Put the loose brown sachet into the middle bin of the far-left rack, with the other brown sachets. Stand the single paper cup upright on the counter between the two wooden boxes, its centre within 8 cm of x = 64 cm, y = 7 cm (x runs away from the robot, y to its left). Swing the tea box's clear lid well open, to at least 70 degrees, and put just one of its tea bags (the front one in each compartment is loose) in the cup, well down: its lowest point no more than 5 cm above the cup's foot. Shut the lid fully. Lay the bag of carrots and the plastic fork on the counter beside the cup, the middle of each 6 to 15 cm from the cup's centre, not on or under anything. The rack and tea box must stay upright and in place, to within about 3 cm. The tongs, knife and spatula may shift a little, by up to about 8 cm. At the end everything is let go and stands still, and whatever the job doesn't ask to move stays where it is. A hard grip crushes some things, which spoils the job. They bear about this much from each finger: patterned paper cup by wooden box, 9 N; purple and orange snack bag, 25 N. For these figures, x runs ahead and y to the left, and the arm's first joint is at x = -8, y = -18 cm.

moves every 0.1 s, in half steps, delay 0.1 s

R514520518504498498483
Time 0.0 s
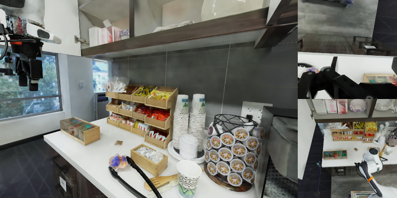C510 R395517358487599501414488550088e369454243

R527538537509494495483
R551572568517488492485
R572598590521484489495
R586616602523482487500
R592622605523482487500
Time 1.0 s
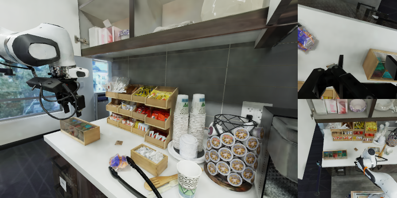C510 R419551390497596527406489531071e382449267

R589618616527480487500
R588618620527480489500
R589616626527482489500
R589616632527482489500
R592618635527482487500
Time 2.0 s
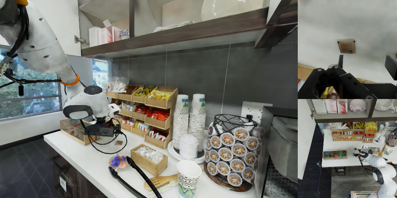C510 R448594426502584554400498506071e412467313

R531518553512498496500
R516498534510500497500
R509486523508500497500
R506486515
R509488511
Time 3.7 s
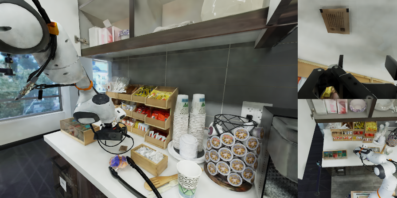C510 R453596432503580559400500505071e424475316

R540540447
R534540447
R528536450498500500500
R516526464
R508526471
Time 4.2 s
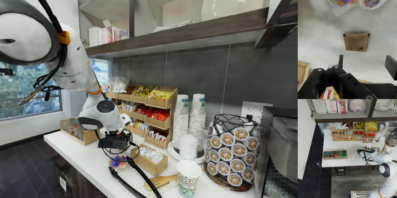C510 R462603423504580559400500507071e433479311

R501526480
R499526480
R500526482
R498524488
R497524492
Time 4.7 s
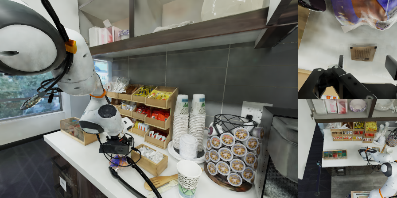C510 R464607421504581559400499508071e438482310

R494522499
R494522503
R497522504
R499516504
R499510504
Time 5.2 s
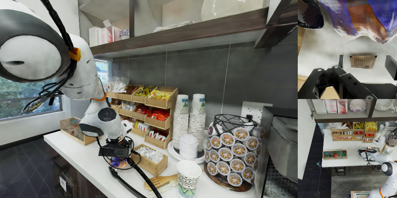C510 R463610420504581558400499508071e440484310

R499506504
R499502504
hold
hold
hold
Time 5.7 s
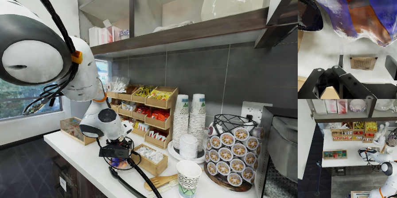C510 R463611421504581559400500506071e440485310

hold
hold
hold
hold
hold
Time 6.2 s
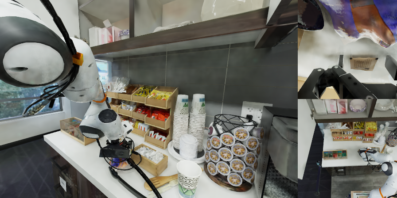C510 R463611421503581559400500506071e441486310

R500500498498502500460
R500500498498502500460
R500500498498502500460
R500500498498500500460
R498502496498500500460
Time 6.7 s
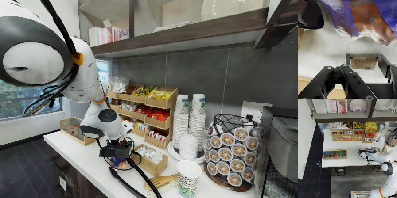C510 R463610421504581559400500507045e440486310

R498502496498500500460
R498502496498500500460
R498502496498498500460
R497504494
R497504494
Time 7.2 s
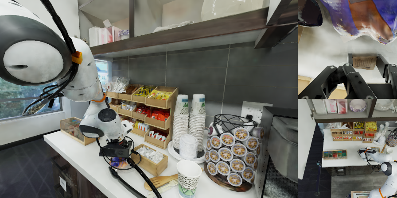C510 R463610421505581559400501507044e440485311

R497504494
R497504494
R498504496
R498504496
R498504496
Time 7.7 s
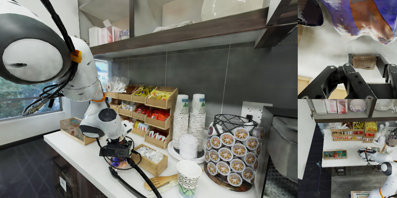C510 R463610421504581558400500506044e439485311

R498502496
R498502496
R498502496
R498502496
R499502496
R499502496
R499502496
R499502496
R499502496
R499502496
R499484496500502500490
R499466496
R491440511502506500490
R485412528504508498490
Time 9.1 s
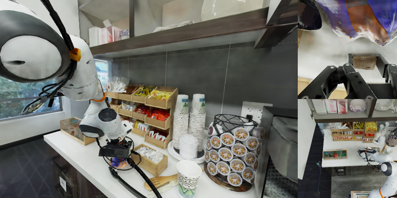C510 R462610420503582558400498507044e437483311

R466396569505510495490
R448392599507510495490
R433394623511510495490
R429398638514512496490
R431406642514512496490
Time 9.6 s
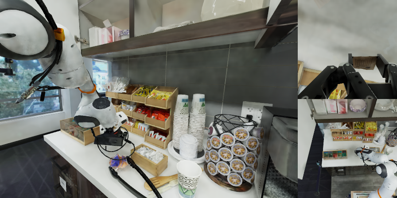C510 R453597432506580559401499511044e422476318

R437412641514512496490
R436414643514510496490
R434414644514510496490
R432418646514508496490
R428420646514508496490
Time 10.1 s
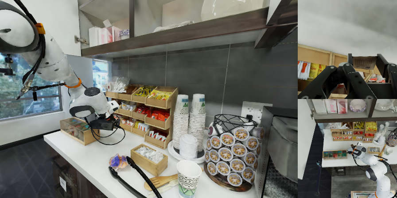C510 R440585453511577562402499518044e402476328

R428426648516506496490
R431434652517506494490
R437438655525506491490
R442438659531504488490
R450432662543502487490
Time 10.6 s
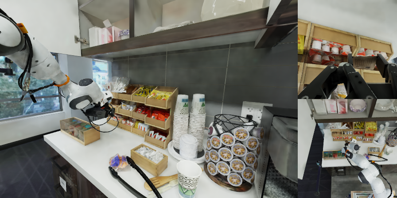C510 R428571474514571569403497522044e388481334

R458426665552502483490
R468434645550502484490
R478446626545500486490
R489464590533500490490
R496474565523500493490
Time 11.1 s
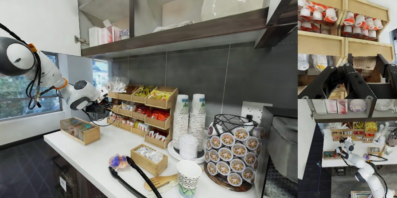C510 R422561493519554582403499523044e387492341

R498480545517500494490
R494480535513500494490
R490480532511498495490
R487482528511498495490
R489486524510498497490
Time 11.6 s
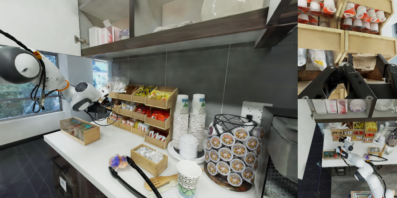C510 R423560496520550584403500523044e388496344

R494490517508500499490
R499494510
R503494506
R500496502
hold
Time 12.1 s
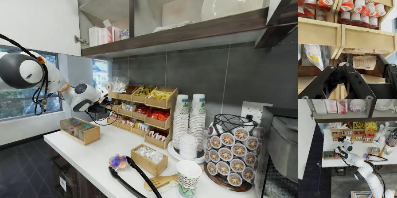C510 R423559499520547586403500523044e389499345

R498500496
R498502496
R498502496
R499502496
R499502496
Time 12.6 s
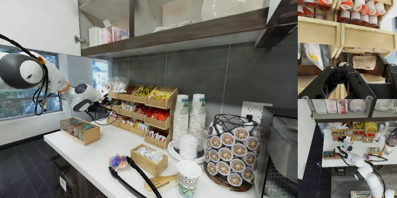C510 R422559499520546586403499523044e389500345

R499502496
R499502496
R499502496
R510502517
R521502540
R530502559
R527500569
R515500569
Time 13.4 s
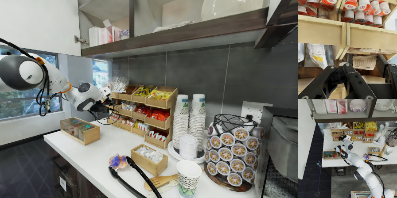C510 R428559503520549585403499524044e389504346

R504502566
R495504559503496496490
R493502553503496496490
R488500546504496498490
R485500540504496498490
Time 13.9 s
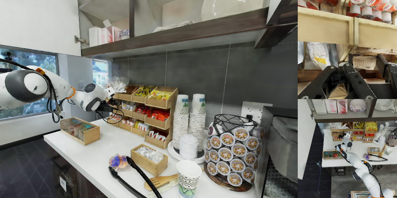C510 R431560510521548585403499525044e389517349

R484500536504494498490
R486502534
R488502534
R489500528
R489500522
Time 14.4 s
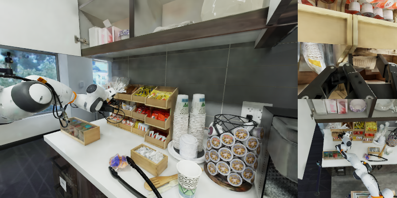C510 R432561514521548585403499524044e392526350

R484500516
R483498512
R483500508
R483500506
R482500504
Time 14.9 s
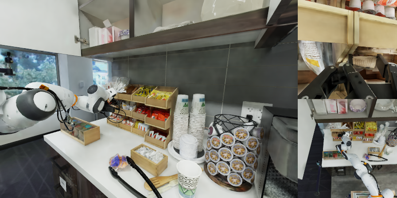C510 R432561515521547586403500523044e395533350

R484500504
R490500503
R494498501
hold
R504494499
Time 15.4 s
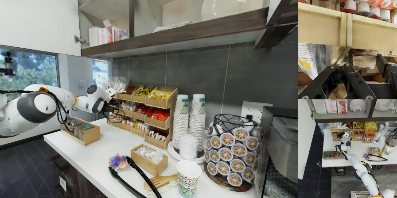C510 R429562516519547586402500522044e395535350

R504492499
R504492499
R504492499
R504494499
R504494499
